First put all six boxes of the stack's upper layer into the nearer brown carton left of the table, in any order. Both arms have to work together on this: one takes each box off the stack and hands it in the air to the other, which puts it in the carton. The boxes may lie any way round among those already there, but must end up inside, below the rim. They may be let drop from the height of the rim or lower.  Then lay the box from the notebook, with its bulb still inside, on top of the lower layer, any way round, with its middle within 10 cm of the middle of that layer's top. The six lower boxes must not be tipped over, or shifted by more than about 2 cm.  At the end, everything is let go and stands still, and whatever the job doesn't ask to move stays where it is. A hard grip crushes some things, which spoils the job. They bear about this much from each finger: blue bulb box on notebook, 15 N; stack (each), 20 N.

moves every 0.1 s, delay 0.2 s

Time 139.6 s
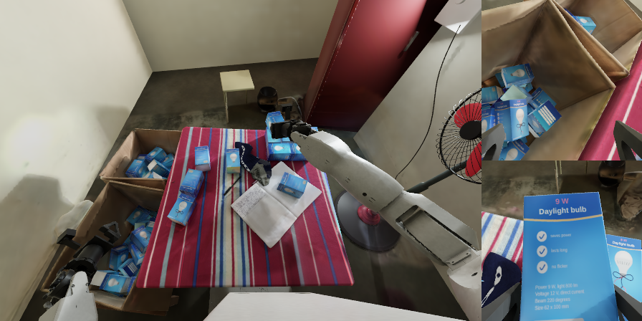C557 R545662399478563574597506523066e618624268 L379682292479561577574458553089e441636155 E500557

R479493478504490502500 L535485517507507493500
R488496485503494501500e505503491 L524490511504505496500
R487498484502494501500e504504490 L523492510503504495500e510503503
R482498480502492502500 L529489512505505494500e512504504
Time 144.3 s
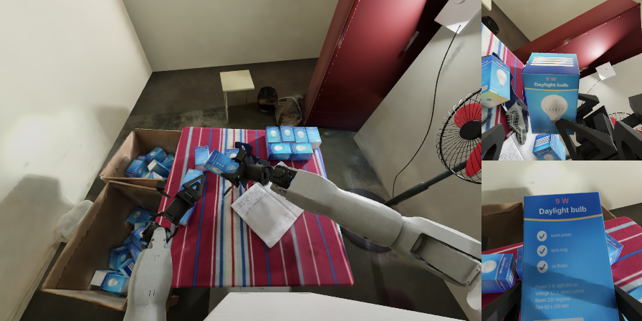C557 R488655343414532540542501591066e623628258 L467649327549504587540410481089e455647173 E500557

L504502507
L507504515
L512505525
L513503529
L510502525
L508500520
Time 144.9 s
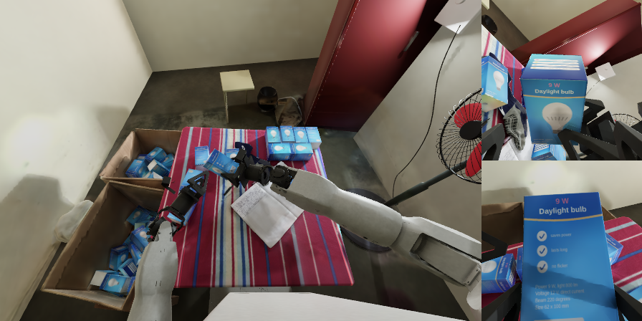C557 R488655343414532540542501591066e623628258 L472652335550504587540410481089e456649179 E500557

L507500517
L507501515
L506499513
L504499510
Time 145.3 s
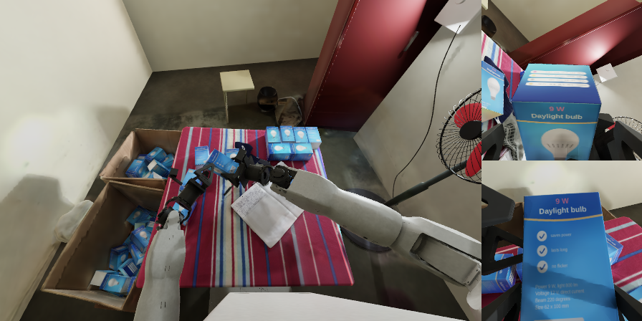C557 R488655343414532540542501591066e623628258 L475652342550503587539410481089e458652186 E500557

L502500506
L503500505
L502501506
L503500507e496500507
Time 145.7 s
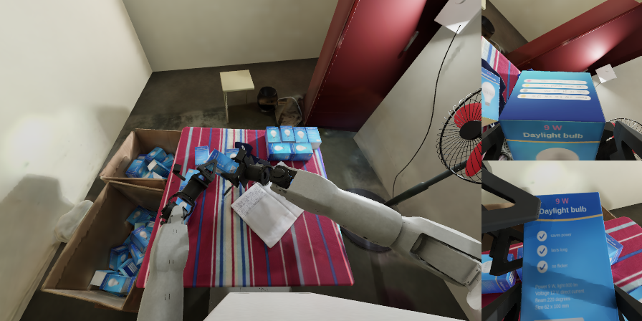C557 R488655343414532540542501591066e623628258 L476652345550503587539410481089e459652189 E500557

L504500507e495500507
L503500505
L499500503500500501495
L498500501500500501495
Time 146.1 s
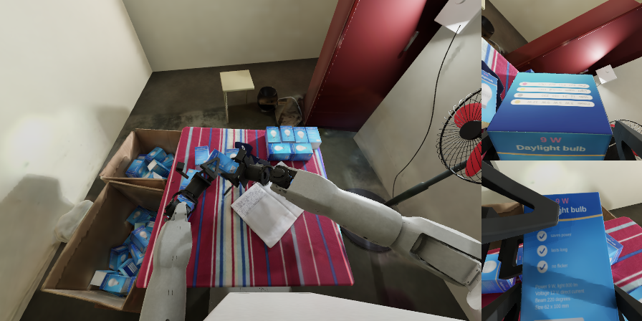C557 R488655343414532540542501591066e623628258 L479652347550503587539410481089e459653191 E500557

L498500500500500501495
L498500500500500501495
L499500500500500501495
L499499500500500500495
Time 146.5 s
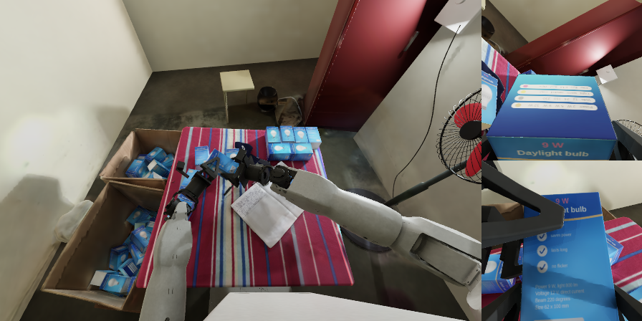C557 R487655343414532540542501591066e623628258 L478652348549503587540410481081e459653192 E500557

L500499500500500500495
L500499500500500500495
L500499500500500500495
L500498499500500500495
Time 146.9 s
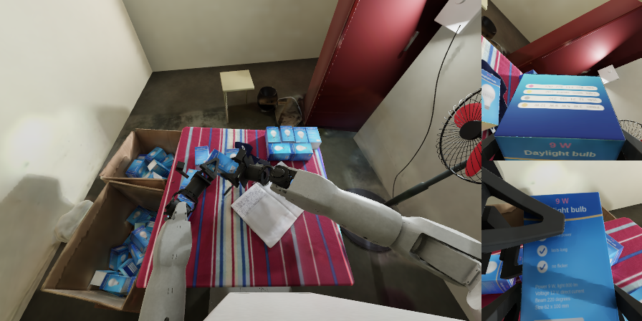C557 R487655343414531540542501591066e623628258 L478653348549504587540410482074e458653192 E500557

L500498499500501500495
L501497500500501500495
L501497500
L501497500
